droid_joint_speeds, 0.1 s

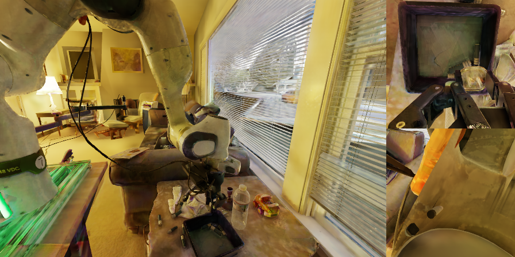R joints -9 46 5 -118 -16 162 3, 547 -14 137, -2 -1 -100, -15 99 0, 35. Camera 346 -469 579, 26 93 -27, 96 -26 2

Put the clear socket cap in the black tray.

[-0.13, 0.18, -0.04, 0.05, -0.10, 0.13, -0.20, 1.00]
